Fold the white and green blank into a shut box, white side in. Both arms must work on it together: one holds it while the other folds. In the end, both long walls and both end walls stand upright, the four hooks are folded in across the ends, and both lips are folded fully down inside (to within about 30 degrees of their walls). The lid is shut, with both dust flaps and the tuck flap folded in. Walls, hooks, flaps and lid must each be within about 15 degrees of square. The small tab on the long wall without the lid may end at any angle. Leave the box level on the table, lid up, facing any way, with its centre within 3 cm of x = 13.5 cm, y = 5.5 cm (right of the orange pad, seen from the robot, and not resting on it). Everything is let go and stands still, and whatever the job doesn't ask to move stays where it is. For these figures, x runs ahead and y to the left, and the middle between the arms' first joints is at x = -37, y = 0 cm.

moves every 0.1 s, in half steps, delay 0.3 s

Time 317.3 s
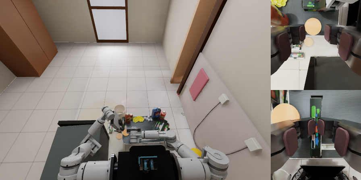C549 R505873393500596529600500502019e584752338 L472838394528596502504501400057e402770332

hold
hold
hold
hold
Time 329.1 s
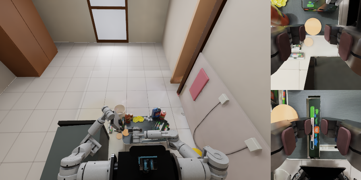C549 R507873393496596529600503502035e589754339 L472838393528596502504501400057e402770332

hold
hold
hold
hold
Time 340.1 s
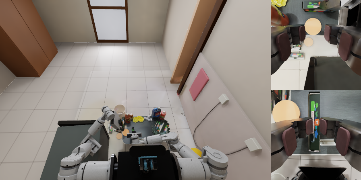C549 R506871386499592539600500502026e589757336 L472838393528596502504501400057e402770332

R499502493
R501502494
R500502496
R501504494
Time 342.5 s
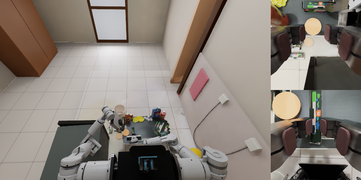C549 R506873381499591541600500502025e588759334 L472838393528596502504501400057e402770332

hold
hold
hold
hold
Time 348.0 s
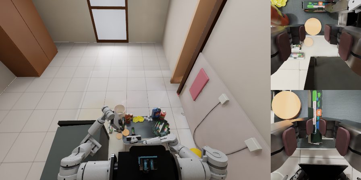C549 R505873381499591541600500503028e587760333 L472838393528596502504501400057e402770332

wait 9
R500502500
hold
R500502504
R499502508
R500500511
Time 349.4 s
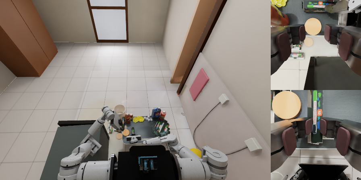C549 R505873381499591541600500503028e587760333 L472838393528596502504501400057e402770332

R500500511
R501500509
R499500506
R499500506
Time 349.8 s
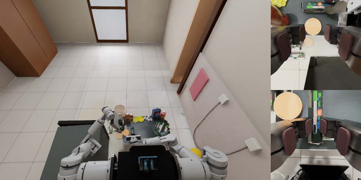C549 R504873382499591541600500503028e587759333 L472838393528596502504501400057e402770332

R499500506
R499500506
R499500506
R499500506
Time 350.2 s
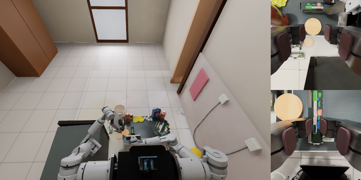C549 R504873383499591541600500503028e586759334 L472838393528596502504501400057e402770332

R500500504
R500500504
R500500504
R500500504
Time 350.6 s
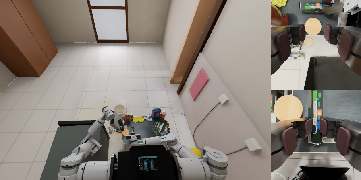C549 R504873384499591541600500503028e586758334 L472838393528596502504501400057e402770332

R501500507
R501500507
R500500504
hold
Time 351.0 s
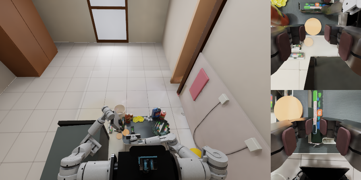C549 R504873385499591541600500503028e586758334 L472838393528596502504501400057e402770332

R500500504
R500500504
R500500504
R500500504
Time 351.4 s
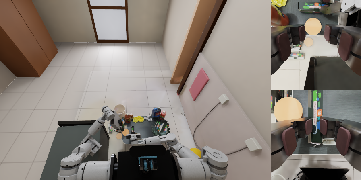C549 R504874386499591541600500503028e586758334 L472838393528596502504501400057e402770332

hold
hold
hold
hold
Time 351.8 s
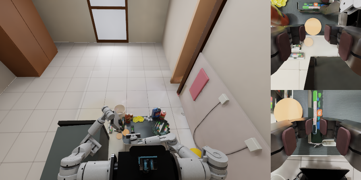C549 R504874386499591541600500503028e586758334 L472838393528596502504501400057e402770332

R501500498
R500500496
R501500494
R500500496
R500500496
R500500496
R500500496
R500500496
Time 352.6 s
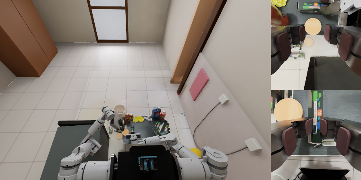C549 R504873386499591541600500503028e586758334 L472838393528596502504501400057e402770332

R501500494
hold
R499500497
R500500496
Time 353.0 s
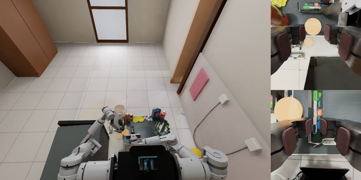C549 R504873385499591541600500503028e586758334 L472838393528596502504501400057e402770332

R500500496
R500500496
hold
hold
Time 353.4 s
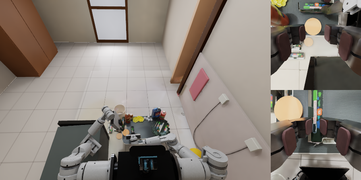C549 R504873384499591541600500503028e586758334 L472838393528596502504501400057e402770332

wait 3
R500502500
R500504500
hold
R498504499
R499504497
R500502496
R500500496
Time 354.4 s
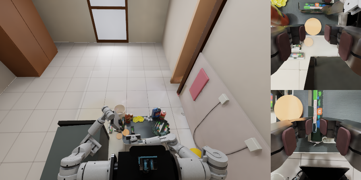C549 R504874384499591541600500503028e586759333 L472838393528596502504501400057e402770332

R501500494
R501502494
R501502494
R501502494
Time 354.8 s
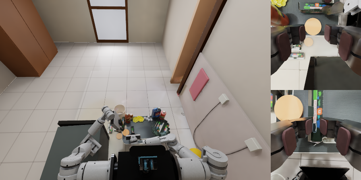C549 R504874384499591541600500503028e586759333 L472838393528596502504501400057e402770332

R501502494
hold
R502502496
R501502494
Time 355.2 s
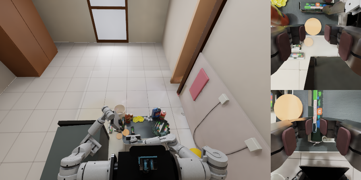C549 R504874383499591542600500503028e586759333 L472838393528596502504501400057e402770332

R501502494
R500502496
hold
hold
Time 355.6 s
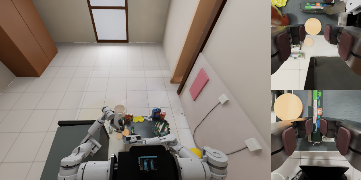C549 R504874382499591542600500503028e586759333 L472838393528596502504501400057e402770332

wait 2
R500502496
R501500494
R501500494
R501502494
R501502494
R501502494
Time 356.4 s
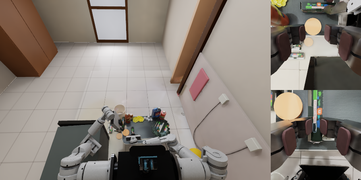C549 R504873381499591541600500503028e586759333 L472838393528596502504501400057e402770332

R501502494
R501502494
R500500496
R500502496
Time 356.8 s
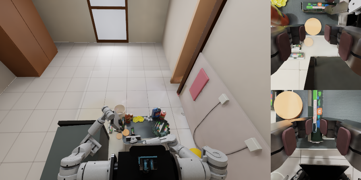C549 R504873381499591542600500503028e587760333 L472838393528596502504501400057e402770332

R499502493
R499500493
R500502496
hold
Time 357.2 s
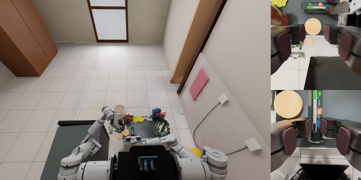C549 R504873380499591542600500503028e587760333 L472838393528596502504501400057e402770332

hold
hold
R500500500
R501498503
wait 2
R502500501
R502500501499500497507
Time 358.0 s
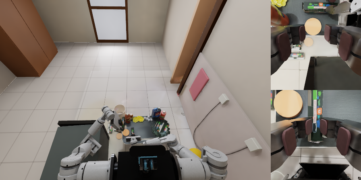C549 R504874379499591541600500503028e586760332 L472838393528596502504501400057e402770332

R502500501499500497507
R498500499500498500506
R501500498
R503500499500500500505
hold
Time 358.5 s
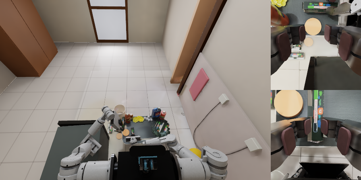C549 R504873379499591541600499503034e586760333 L472838393528596502504501400057e402770332

hold
hold
hold
hold
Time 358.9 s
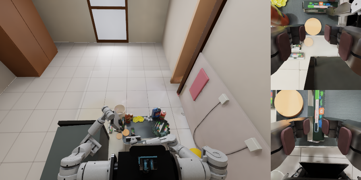C549 R504873379499591541600499504038e587760333 L472838393528596502504501400057e402770332

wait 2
R503502499
R504500500
R503500499499500502505
R503502499
R504502500
R504500500501500503500
hold
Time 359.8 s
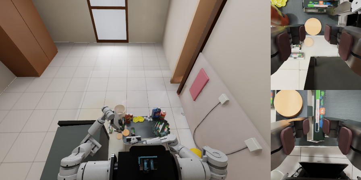C549 R505873379499591541600500504044e588760333 L472838393528596502504501400057e402770332

R504502500499500502505
hold
hold
hold
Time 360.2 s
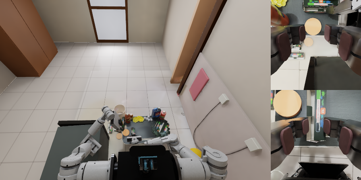C549 R506873379497591541600501504046e590761334 L472838393528596502504501400057e402770332

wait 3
R499500502
R498500504
R499500508501498498500
R497500512
R498500510
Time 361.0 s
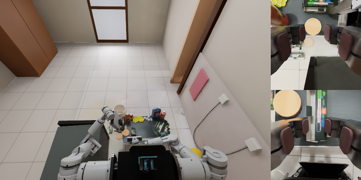C549 R506873379497591541600502503047e590761334 L472838393528596502504501400057e402770332

R499500508499500497500
R498500510500500496500
R495500511
R497500507
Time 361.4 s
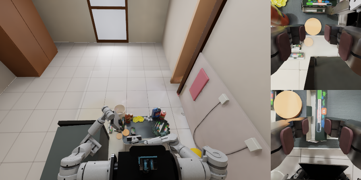C549 R505873381498591540600500504047e589760334 L472838393528596502504501400057e402770332

R499500506501500498500
R499500506
R497500507499500497500
R499500508
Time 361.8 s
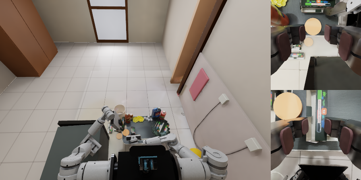C549 R504873382499591541600499504047e586759334 L472838393528596502504501400057e402770332

R499500506
R500500504501500498500
R498500506
R498500506
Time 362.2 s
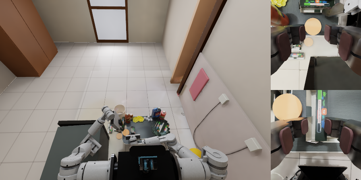C549 R504873384501591540600498504047e584758333 L472838393528596502504501400057e402770332

R500500504501500498500
R498500504
R498500506
R499500506499500497500
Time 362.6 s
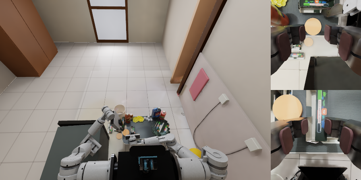C549 R504873384502591541600496504047e583757333 L472838393528596502504501400057e402770332

hold
R498500504
R500500504
R500500504
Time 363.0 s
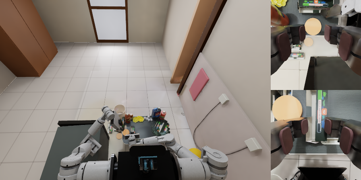C549 R504873385503591540600495503047e581756332 L472838393528596502504501400057e402770332

hold
hold
hold
hold
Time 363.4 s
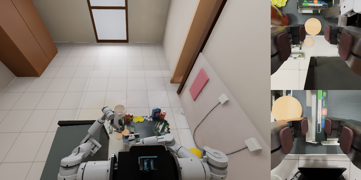C549 R504873386503591540600495504047e581756332 L472838393528596502504501400057e402770332

R500496500
R500492500
R503494499501498498506
R504498500501498498506
R504500500
R504500502
R504500502
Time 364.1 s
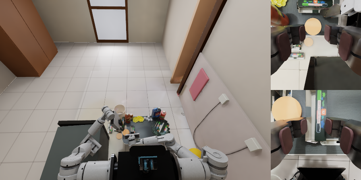C549 R504873386503591541600494504050e581756333 L472838393528596502504501400057e402770332

R506500501
R504500500
R502500501
R504500502
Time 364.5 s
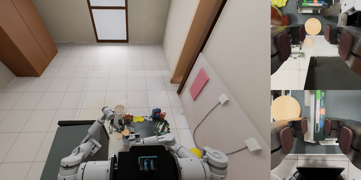C549 R505873386503591541600494505052e582756333 L472838393528596502504501400057e402770332

R506500501499500502505
R504500500
R506500501
R504500500
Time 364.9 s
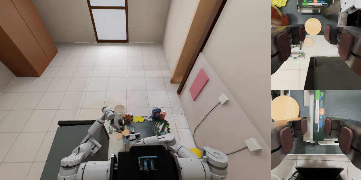C549 R506873386503591540600495505054e583756334 L472838393528596502504501400057e402770332

R504500502
hold
hold
hold
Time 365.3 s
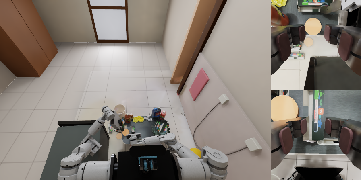C549 R507873386503592540600495505055e585757334 L472838393528596502504501400057e402770332

hold
R503500499
hold
R504502502
R504502502
R506502501
R506502501500498500500
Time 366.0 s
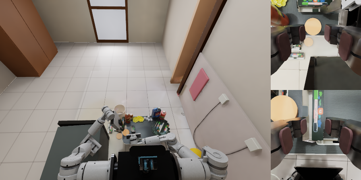C549 R507873386503591540600495505054e585757335 L472838393528596502504501400057e402770332

R500500500500500500500
hold
R498498499
hold
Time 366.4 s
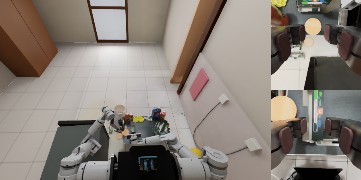C549 R508873386502591540600495505054e586757335 L472838393528596502504501400057e402770332

hold
R501494498
R501486498
R504490502500498500500
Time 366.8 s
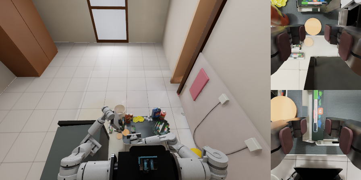C549 R508873386503591540600495505054e586757335 L472838393528596502504501400057e402770332

R504498502
R506502502
R504500500500498500500
R504500500
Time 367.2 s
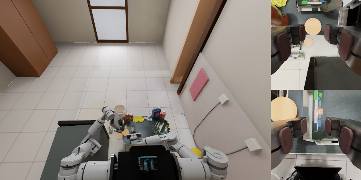C549 R508871386503591540600495505054e586757335 L472838393528596502504501400057e402770332

R504500502
hold
hold
hold
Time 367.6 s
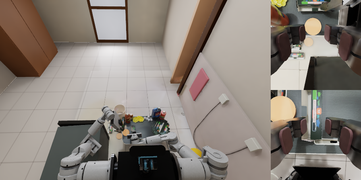C549 R509872386502592540600495506054e588757336 L472838393528596502504501400057e402770332

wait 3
R500502500500498500495
R500502500500496500495
hold
hold
R500504500
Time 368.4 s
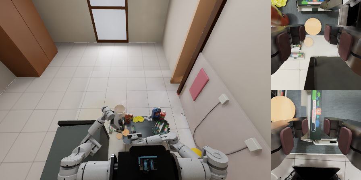C549 R510872386502592540600495507047e588757336 L472838393528596502504501400057e402770332

R500506500
R500506500
R500504500
R501502498
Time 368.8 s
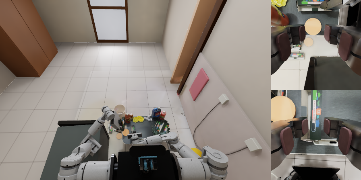C549 R509872386502592540600495507049e589757336 L472838393528596502504501400057e402770332

R500504500
R500506500
R500506500
R500504500
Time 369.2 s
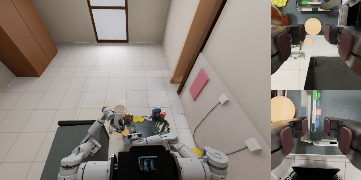C549 R509872387502591540600495507048e589757336 L472838393528596502504501400057e402770332

R500502500
R500504500
R500506500
R500506500
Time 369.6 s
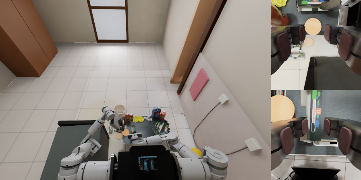C549 R510873387502591540600495507048e588757336 L472838393528596502504501400057e402770332

R500504500
R501504498
R500504500
R500506500
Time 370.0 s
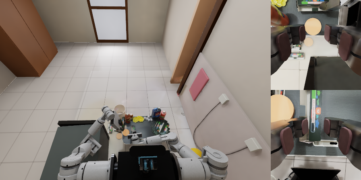C549 R510874387502591540600495507048e588758336 L472838393528596502504501400057e402770332

R500506500
R500506500
hold
hold
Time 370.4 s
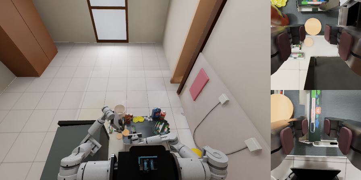C549 R510875387502591540600495507048e588758335 L472838393528596502504501400057e402770332

hold
hold
hold
hold
